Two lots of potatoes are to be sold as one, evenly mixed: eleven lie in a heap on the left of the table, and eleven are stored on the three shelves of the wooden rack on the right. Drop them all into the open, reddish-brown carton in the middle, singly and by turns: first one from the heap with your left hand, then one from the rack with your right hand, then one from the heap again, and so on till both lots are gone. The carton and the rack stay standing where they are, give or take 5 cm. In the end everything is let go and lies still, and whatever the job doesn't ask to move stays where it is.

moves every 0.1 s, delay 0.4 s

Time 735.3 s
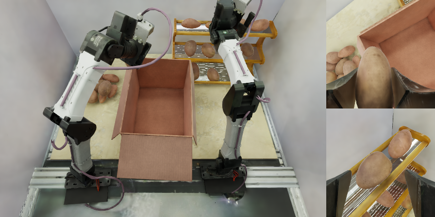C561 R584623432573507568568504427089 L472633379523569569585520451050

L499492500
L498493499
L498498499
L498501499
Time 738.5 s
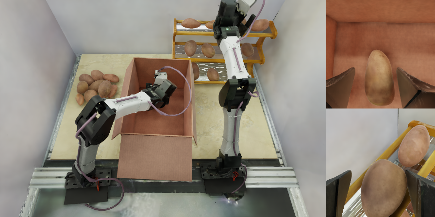C561 R591632444574511566565513425088 L490700378490564577599512503069

R498507502498499500460 L493460492506501509500
R498506501499499500460 L495433493509502508500
R498506501499499500460 L497407496513503507500
R498506501498499500460 L498390499516503504500
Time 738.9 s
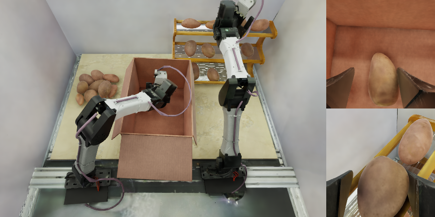C561 R593636445575513565564512424079 L490699379490561578599510505070

R498507500497500500460 L495387500517503503500
R498494498500499500490 L487395499516503501507
R498480496503499500490 L480403499515503499507
R492462481502498500490 L462418499514502496509
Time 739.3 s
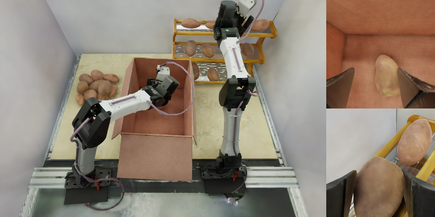C561 R593636445575513565564512424072 L492680380492553584599513502070

R486444466502497500490 L446425502514501492500
R469437451498494500490 L428444505512501488500
R452431437496492500490 L418465507511501487500
R434431432496490501490 L418488507509502488500
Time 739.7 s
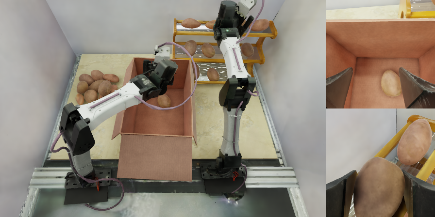C561 R593636445575513565564512424072 L491650381498539592600508499078

R423438430496489501490 L424501507509504488500
R425450432497490502490 L431514507510505490500
R433462434496492501490 L434521506510505491500
R440471436496494501490 L439528505511506493500
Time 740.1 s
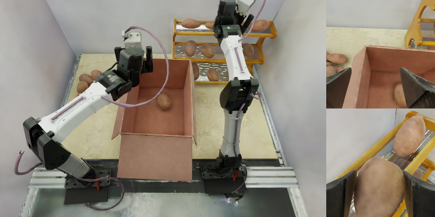C561 R582630435569522569571503429072 L464635383497527596600494505080

R442474438497494500490 L442530505512507494500
R442473441499493501490 L444533505512507495500
R443467443503492502490 L445533505513507496500
R454467450505494502490 L447533505513507496500
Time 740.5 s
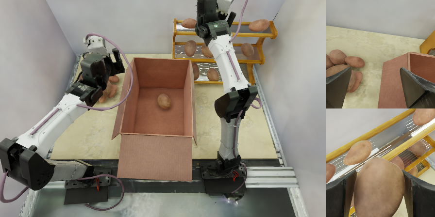C561 R557625422555531577582498442072 L440641384495522597599486508080

R465473458505496501490 L448537505513507497500
R482475471506500500490 L448550507508506496500
R494477481507502500490 L449560506505505495500
R505473489509505500490 L458557505502505494500
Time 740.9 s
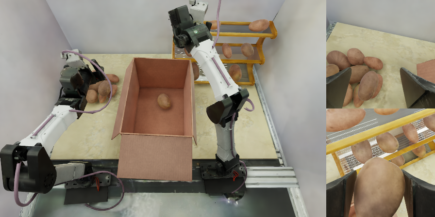C561 R532631408543542580590490457072 L416655385494516598598480510080

R510471493510506500490 L468552504501504493500
R512469494510506500490 L483535503502505494500
R512468494510506500490 L492524502502504495500
R512468494510505500490 L501510500503504496500
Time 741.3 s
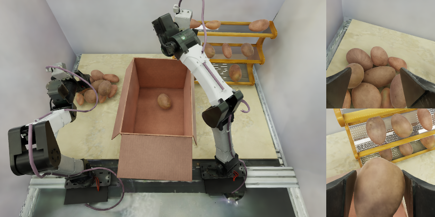C561 R520634401536546581593488466072 L394673387491514599596476512080

R511468495511505500490 L505502499503504498500
R511468495511505500490 L505499498502503498500
R509470495510504501490 L504502497501502498500
R508475496508504501490 L503504497
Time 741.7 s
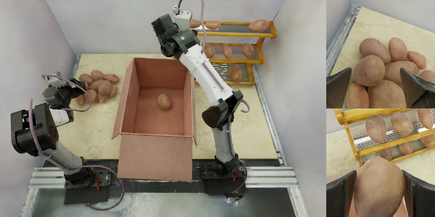C561 R520635400536546581593488465072 L385687388492516598595471512080

R506484498505502500490 L503504497
R502494501 L503505497
R499501502 L503507496
R498504502 L502507496
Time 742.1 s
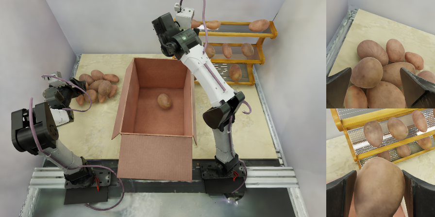C561 R522628399539541583592491461072 L385686389494513599595470510080

R498504501 L501507497
R499504501 L500504499
R499504501
R498504501
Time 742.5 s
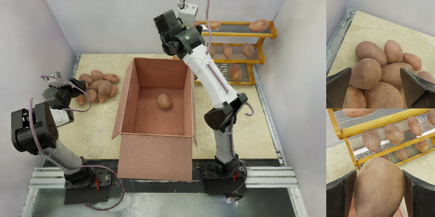C561 R523626399540538583591492459072 L386686389495513599595469509080

R499504501
R499504501
R498504501
R498504501
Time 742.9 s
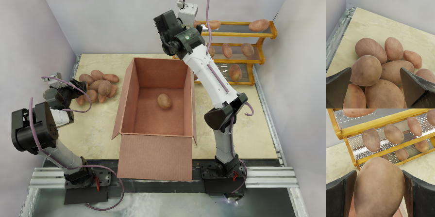C561 R523626399540538583591492460072 L386687388495514599594468509080

R493510497498499503490 L504501500501504497508
R487515493497499505490 L507502501503508494508
R471529481494496507490 L497519507501508490506
R458539470492493508490 L486534513499505488500
R448554458488490508490 L491535522499504491500
R445557451487488510490 L499521530502504495500
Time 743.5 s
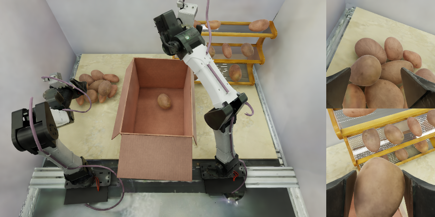C561 R523626399540538583591491460072 L386687388497514599594467508085

R453559448487489512490 L507500530505504499500
R461560448488490513490 L511489527507504501500
R471563448487492513490 L508487520506503502500
R475565449487492514490 L504488515505501502500
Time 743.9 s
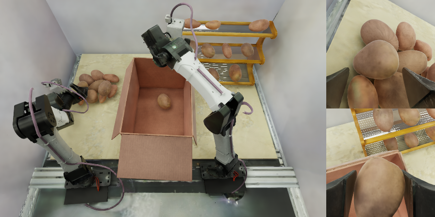C561 R508643388530550581595489471072 L383705390502522598589455509088

R481567449487493512490 L501489512504501502500
R486569448486492511490 L501488511504501502500
R492561453488494509490 L501488511504501502500
R495553459489495507490 L501488511504501502500
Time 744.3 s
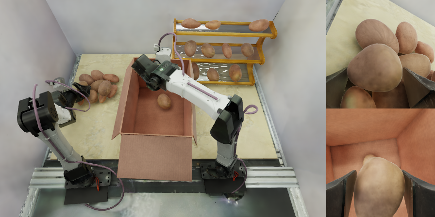C561 R500662373520562576598489483072 L385705394505519598589455505088

R497535471492497506518 L501490510504500502460
R499523479495499505518 L502492507503500501460
R502510487497500503517 L504493505502501501460
R506506490498501500500 L504494504502501501460
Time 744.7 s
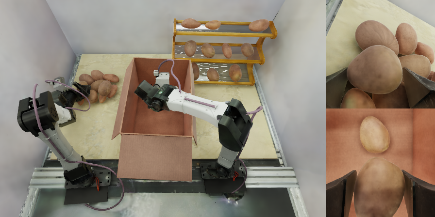C561 R500687355511574566599491494072 L385704395505518598589455504088

R512499495498502494500 L504495503501501500460
R517495498499503490500 L503498502
R519476510504505486500 L499488500500500500490
R519456523508506484500 L495477499499498501490
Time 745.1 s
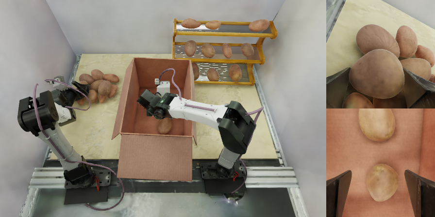C561 R499690352507576565600495496088 L384703396504517598590456504082

R518438537513508482500 L501465494496497502490
R522434544514509479500 L506454489493496503490
R528436548515511476500 L520434482493496507490
R532437550515512476500 L530426475492496509490
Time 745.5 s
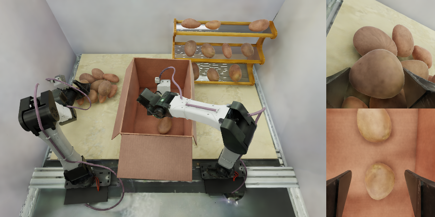C561 R499683355510572568600493494088 L385703397505517598590456503082

R538439552515513478500 L539429467490496510490
R541441553515514481500 L543438462487496510490
R554450553513517484500 L543448460484495510490
R564458552512519486500 L541452460483495510490
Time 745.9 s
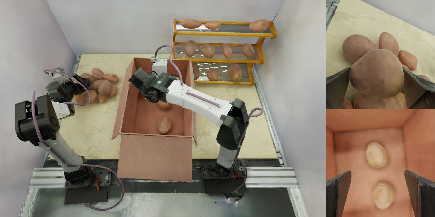C561 R498661368518559579598490486088 L391688396505521598591458505082

R574470550510521487500 L539454459483494510490
R578476549509521490500 L537454457484494511490
R580478548510521492500 L537462458482494512490
R580478546510520494500 L537468460481493513490
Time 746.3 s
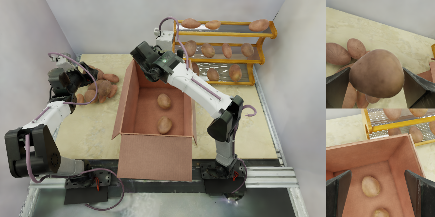C561 R509638386535539585594487467088 L414660388507526596594467502082

R581479544511519495500 L539471461481493513490
R582482542511519496500 L540474462482492513490
R582486542511518495500 L546481465484494513490
R582489542511518495500 L551485466486496512490
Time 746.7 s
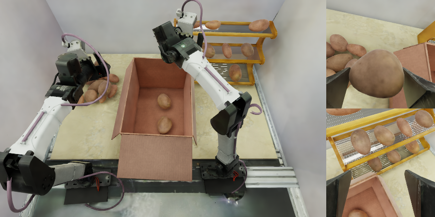C561 R534629402555527579584488446088 L435642379509537593597476501082

R581499545509517494500 L547495471488497511490
R580510548507517493500 L541502477491497510490
R579519549505515493500 L520510485493495509490
R578518547505514494500 L506512491495493508490
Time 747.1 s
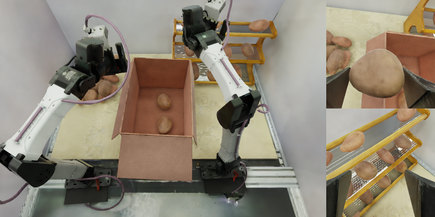C561 R560619414570515570571497429088 L459628370511546588598483496082

R569516539505511495500 L490508497497492506490
R559515534504508496500 L483501501500491504490
R541517525502504497500 L481498503501492503490
R528516521500502498500 L481498503501493503490
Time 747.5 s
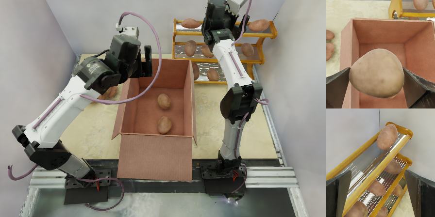C561 R586623427583506555555498417088 L478628363515554583599488491082

R514514516 L482497503501493503490
R506511513498498499500 L482497503501494503490
R504512510497497499500 L484497503501494503490
R503513510497497499500 L488498503501496502490
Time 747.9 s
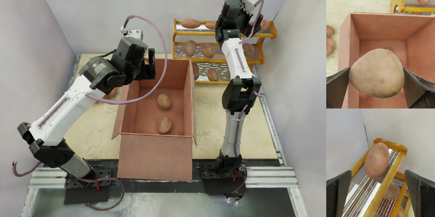C561 R602625432589500546546502411088 L478629363512555583599489493082

R503515510496497499500 L491498502501497501490
R503517509495497500500 L494499502
R502517509495498500500 L496499501
R502517508495498500500
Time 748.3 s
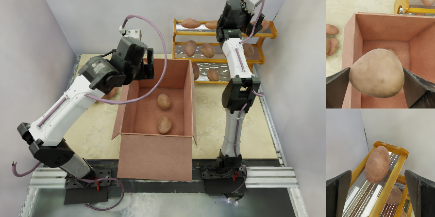C561 R603624434589498545545504411088 L475629363508555583600492496082

R503515505496499500500
R503508502497500500500
R502502498
R501499498
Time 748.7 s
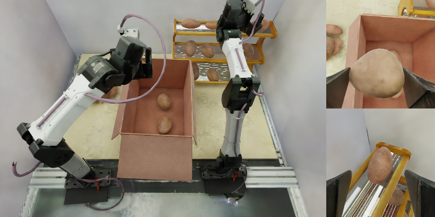C561 R603626436588498547547502412088 L474629364506555584600492498082

R500499498
R499498498
R499498499
R499498499 L502502500
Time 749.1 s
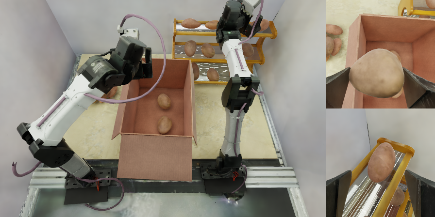C561 R603628437588500548548500412088 L474629363506555584600492498082

R499498499 L502502501
R499498499 L502501501
R500498499 L502500501
R500498499 L502500501
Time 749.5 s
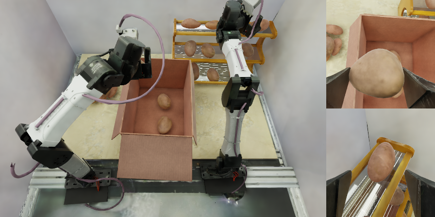C561 R603629437588500548548499412088 L473628363506554584600492498082

R506498501501501500500 L504508496497498500490
R511498504502502499500 L506515492495496501490
R525504509503504499500 L519531485491497502490
R539511514504505498500 L531547478487498506490
R544518515503505499500 L544568472483500508490
R541522514502503499500 L549583469479501511490
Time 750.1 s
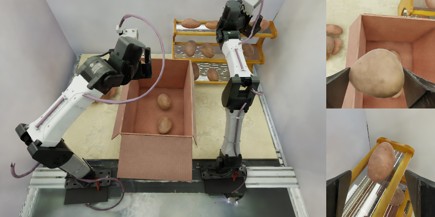C561 R604628437588500548548500412088 L474629363506554584600490500082

R527514511 L541592468478501511490
R515506509503499499500 L531595467478501511490
R507501508 L515597465478501511490
R503501508 L508594466478501510490
